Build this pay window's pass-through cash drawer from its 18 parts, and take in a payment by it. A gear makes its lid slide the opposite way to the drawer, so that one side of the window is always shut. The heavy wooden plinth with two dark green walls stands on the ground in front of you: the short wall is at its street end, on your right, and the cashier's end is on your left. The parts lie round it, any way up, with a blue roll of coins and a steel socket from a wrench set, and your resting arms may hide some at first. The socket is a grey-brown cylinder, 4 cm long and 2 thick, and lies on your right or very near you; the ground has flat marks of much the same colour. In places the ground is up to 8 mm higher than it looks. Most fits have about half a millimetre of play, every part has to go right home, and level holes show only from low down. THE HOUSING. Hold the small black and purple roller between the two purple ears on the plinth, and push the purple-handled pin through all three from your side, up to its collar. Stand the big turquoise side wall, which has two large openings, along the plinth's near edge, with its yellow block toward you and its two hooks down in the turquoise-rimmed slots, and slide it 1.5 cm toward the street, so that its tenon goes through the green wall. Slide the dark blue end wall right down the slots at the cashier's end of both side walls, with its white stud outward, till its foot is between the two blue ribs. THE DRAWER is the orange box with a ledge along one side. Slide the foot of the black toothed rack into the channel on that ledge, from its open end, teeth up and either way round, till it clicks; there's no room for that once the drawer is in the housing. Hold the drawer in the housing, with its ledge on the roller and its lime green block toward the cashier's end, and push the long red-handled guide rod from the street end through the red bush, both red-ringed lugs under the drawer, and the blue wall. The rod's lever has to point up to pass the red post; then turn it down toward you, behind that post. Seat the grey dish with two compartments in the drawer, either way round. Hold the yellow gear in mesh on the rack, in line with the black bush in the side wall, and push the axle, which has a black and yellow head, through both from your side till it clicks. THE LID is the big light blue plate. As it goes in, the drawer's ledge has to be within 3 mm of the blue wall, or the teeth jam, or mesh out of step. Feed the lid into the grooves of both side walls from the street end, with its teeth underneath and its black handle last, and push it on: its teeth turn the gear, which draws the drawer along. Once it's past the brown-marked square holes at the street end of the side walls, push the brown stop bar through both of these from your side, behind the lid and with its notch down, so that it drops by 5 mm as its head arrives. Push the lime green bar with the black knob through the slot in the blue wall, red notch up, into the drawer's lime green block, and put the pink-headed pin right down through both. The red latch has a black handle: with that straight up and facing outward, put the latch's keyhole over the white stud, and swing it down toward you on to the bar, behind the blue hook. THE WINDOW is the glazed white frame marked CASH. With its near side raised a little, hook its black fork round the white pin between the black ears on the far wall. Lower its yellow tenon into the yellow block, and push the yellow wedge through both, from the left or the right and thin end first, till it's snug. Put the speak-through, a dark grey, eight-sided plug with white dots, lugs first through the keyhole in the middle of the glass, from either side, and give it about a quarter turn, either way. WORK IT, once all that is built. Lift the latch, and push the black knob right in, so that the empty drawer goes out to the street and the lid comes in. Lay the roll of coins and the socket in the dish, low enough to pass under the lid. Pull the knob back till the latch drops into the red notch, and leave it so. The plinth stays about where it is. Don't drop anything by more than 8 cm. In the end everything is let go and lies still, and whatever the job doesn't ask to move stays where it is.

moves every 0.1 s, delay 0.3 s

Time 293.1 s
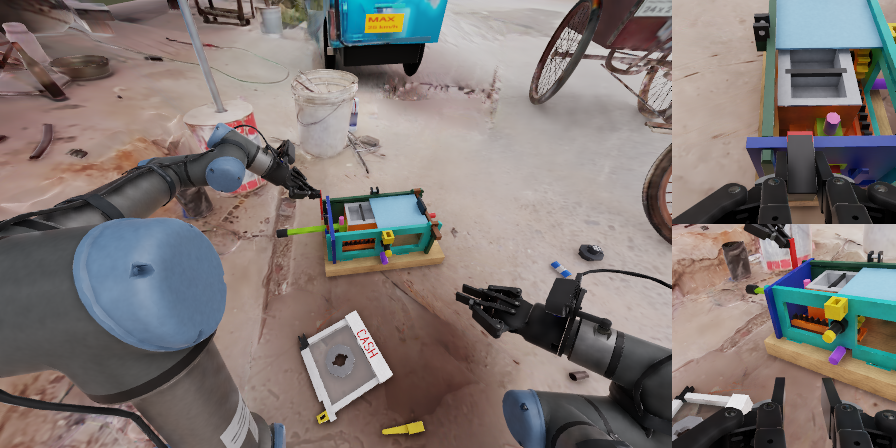C549 R565623309434538564574517566027 L478626397570570509512501401019

L504500500
L504500501
L504501501
L504501501
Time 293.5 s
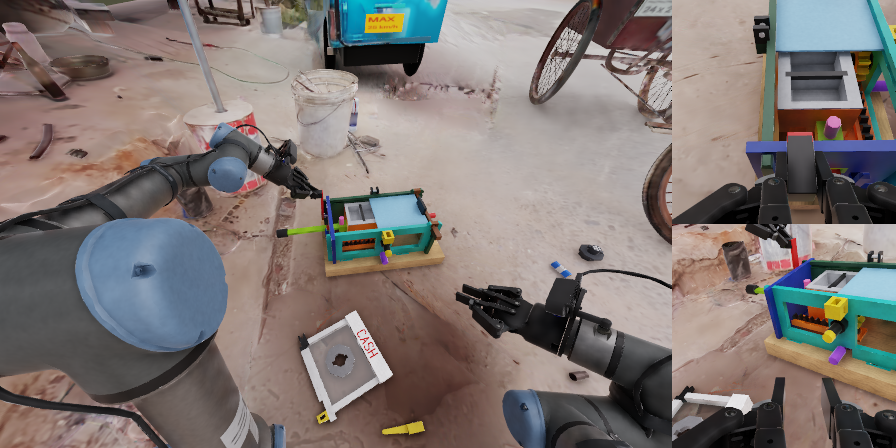C549 R565623309434538564574517566027 L480626397570570509512501401019

L503501500500500497490
L503502500500500494490
L501502500500500495490
hold
